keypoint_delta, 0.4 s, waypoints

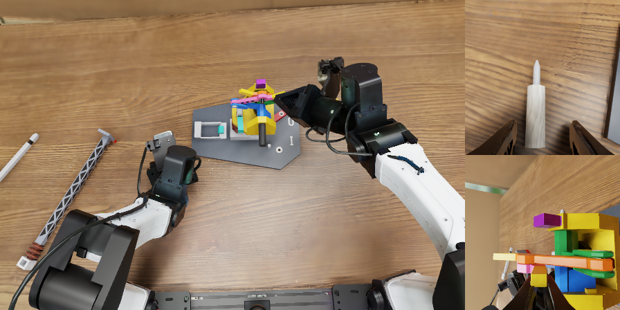R 70 699 354, -73 47 49, 54 84 0, 8. L -178 881 294, -20 70 68, 95 -2 30, 40. Camera 900, -3 94 33, 100 4 0

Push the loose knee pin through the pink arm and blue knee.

R500500500505507500496493500 L499503497502502500494501496
